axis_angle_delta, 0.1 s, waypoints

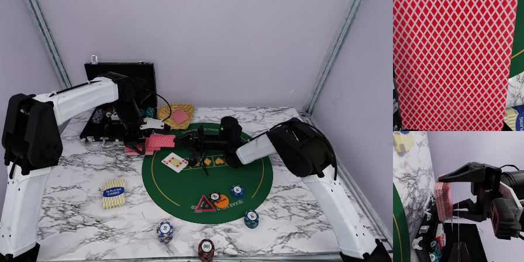R 393 58 115, -1 100 4, 4 -4 100, 0. L 385 177 99, 0 -18 -98, -100 -3 0, 63. Camera -160 -6 637, 76 0 -65, 0 -100 1

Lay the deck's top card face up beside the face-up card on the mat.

right position: -0.5 -3.1 2.5; rotation: 0.46 -0.73 0.50 2.4
left position: 0.1 0.2 0.0; rotation: -0.06 0.05 1.00 0.9; gripper: 5.7
